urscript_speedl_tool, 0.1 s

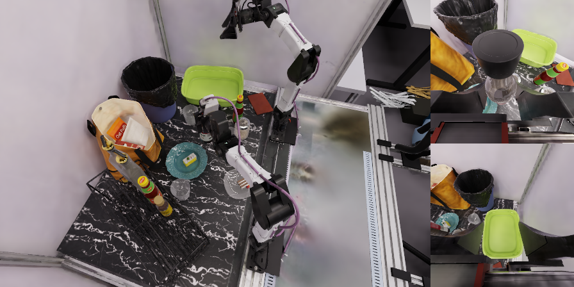R 36 568 952, -96 26 10, 11 1 99, 86. L -49 730 570, -41 25 88, 90 -1 43, 60. Camera 972, 0 86 52, 100 0 0

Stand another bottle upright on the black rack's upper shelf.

speedl(in_tool([0.000, 0.000, 0.000, 0.00, 0.00, 0.00]), a=5) # right
rq_move(0) # right
speedl(in_tool([-0.004, 0.002, 0.006, 0.00, 0.00, 0.00]), a=5) # left
rq_move(195) # left
